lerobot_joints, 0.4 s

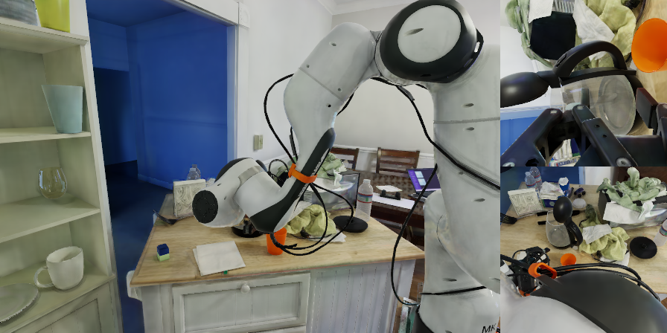R joints 17 10 -4 -134 -75 107 46, 513 -113 178, 18 -91 -37, -19 34 -92, 49. Camera 93 556 512, 55 -80 -23, -82 -57 2
{"j1.pos": 16.7, "j2.pos": 9.5, "j3.pos": -3.8, "j4.pos": -134.4, "j5.pos": -75.4, "j6.pos": 107.4, "j7.pos": 46.2, "grip.pos": 56}

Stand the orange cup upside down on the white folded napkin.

{"j1.pos": 19.0, "j2.pos": 12.4, "j3.pos": -2.5, "j4.pos": -139.0, "j5.pos": -81.6, "j6.pos": 101.7, "j7.pos": 35.1, "grip.pos": 70}
